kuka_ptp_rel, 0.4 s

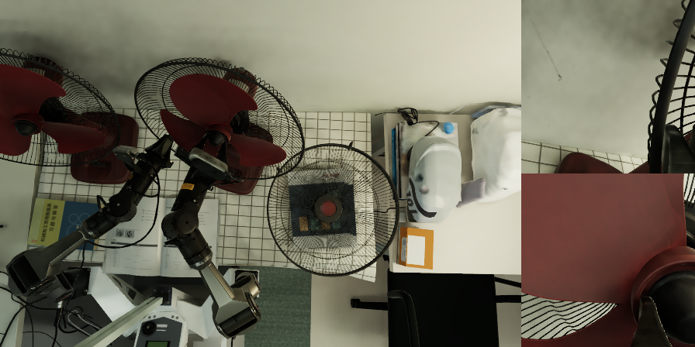R joints 32 83 -94 -52 58 81, 403 -231 442, 90 -25 -35, -39 -82 -42, 41. L joints -50 107 -92 -96 -26 54, 436 -79 328, 89 -41 -22, -22 -78 59, 9. Camera 210 -347 1213, 15 0 -99, 2 -100 0

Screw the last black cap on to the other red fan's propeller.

R: PTP_REL {A1 0.13, A2 0.08, A3 -0.18, A4 -0.34, A5 0.20, A6 17.89}
R: GRIP(38.9)
L: PTP_REL {A1 0.02, A2 0.00, A3 0.16, A4 0.01, A5 0.03, A6 0.00}
L: GRIP(11.9)
